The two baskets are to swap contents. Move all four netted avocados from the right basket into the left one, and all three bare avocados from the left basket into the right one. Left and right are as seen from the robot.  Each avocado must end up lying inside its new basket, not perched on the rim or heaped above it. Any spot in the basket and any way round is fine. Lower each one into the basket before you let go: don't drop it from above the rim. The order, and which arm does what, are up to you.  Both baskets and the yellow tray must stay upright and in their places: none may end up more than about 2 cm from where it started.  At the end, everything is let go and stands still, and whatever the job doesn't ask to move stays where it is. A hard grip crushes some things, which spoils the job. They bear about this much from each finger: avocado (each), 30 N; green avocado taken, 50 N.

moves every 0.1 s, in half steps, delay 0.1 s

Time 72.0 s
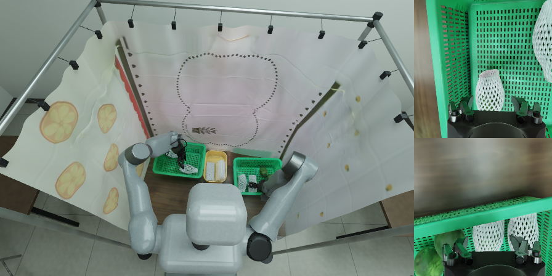C558 R590852376492593535402486514077e600689340 L471841411515597483513515598071e420714362

R498524506 L491418519502508506500
R498522506 L493450514502504504500e494476492
R498512504 L492480502e492496496
R498504502 L502490506
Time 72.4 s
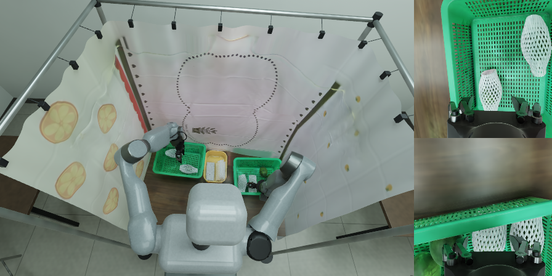C558 R589857377492593535402486514077e601694342 L469827413510598483516515597071e420705361

L502496506
L500498506
L500496506
L500498504
hold
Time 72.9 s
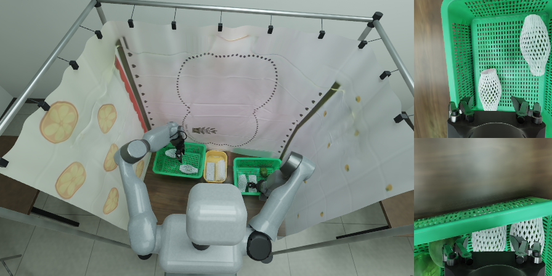C558 R589857377492593535402486514077e601694342 L469826414511598483516515597071e420706361

hold
R500500500500500500495 L500498502500500500507
R500500500500500500495 L500498500500500500507
R500500500500500500492 L502500500500500500505
R500500500500500500492
R500500500500500500492
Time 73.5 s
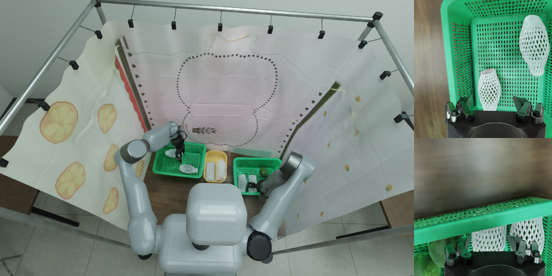C558 R589857377492593535402486514070e601694342 L469826414511598483516515597078e420706361

R500500500500500500492
R500500500500500500492
R500500500500500500492
R500500500500500500492
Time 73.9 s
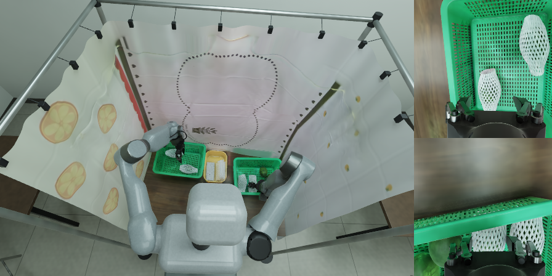C558 R589857377492593535402486514059e601694342 L469826414511598483516515597078e420706361

R500500500500500500492
R500500500500500500495
R500500500500500500495
R500486500500500500506 L510496497504504500500
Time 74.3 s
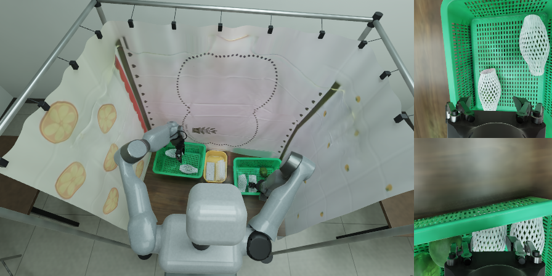C558 R589857377492593535402486514058e600694342 L469826414511598483516515597078e420705361

R500474500 L522492495506506500500
R500438502 L547484485516520497500
R498410502 L565478482526532496500
R492386508502492506500 L582472469534544494500
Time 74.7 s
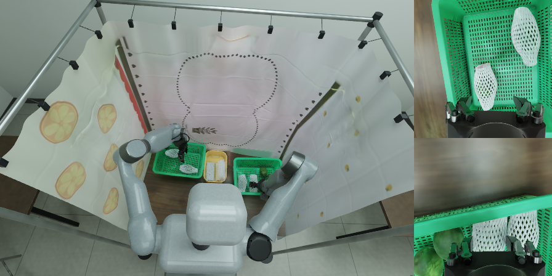C558 R590847376492594534402486515058e599684337 L477824413510599494528503596078e420700359

R489376511503486512500 L584472467542554494500
R477390523505482514500 L588474459542556494500
R460408530505478516500 L586474459542556494500
R432442534503474520500 L580476463536548496500e510472491
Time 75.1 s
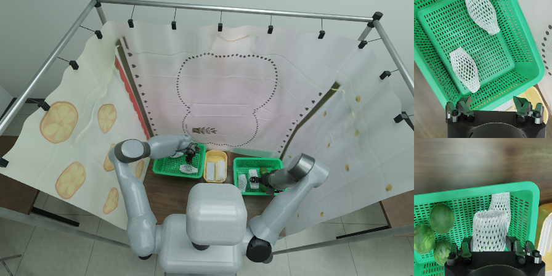C558 R584829378479592533403476504058e598671328 L493818410517597519558475577078e420692356

R419466545505472522500 L574480464528538496500
R395492546504464530500 L553486475518524497500
R381508547502458534500e505564558 L533490482508512500500
R377516549502456536500e496582572 L514494493e522482497
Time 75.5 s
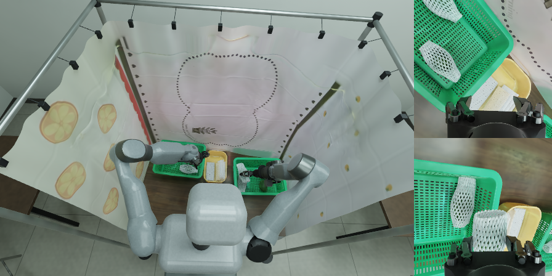C558 R564822386454585527411458480058e598674330 L506815405525592532573461556078e423688355

R375518547500454536500 L506496498e518482497
R375520547500456534500 L492502500
R373520550502458534500 L492506498
R372522546502460532500 L494504498
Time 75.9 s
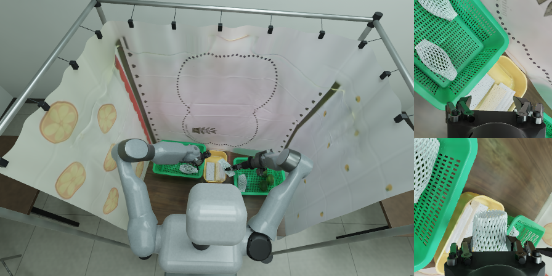C558 R535824397425566505440436452058e593695346 L508814404526591533574460554078e425686355

R372524546502464528500e420614573 L494504498
R388506531501474520500e423578553 L496502498
R401490516501478514500 Le508490498
R434460500500488508500 Le510490497
